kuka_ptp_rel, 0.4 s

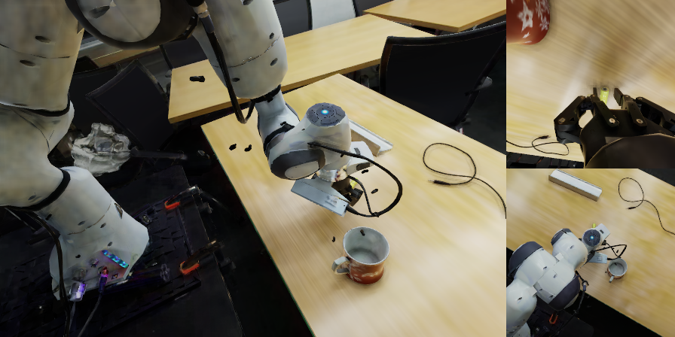R joints -23 47 11 -123 0 178 -42, 571 -88 15, 19 9 -98, -41 91 1, 42. Camera 240 -487 628, 20 72 -66, 89 -41 -18

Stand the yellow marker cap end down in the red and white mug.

PTP_REL {A1 -0.09, A2 0.00, A3 0.00, A4 -0.06, A5 -0.32, A6 0.06, A7 0.23}
GRIP(41.9)
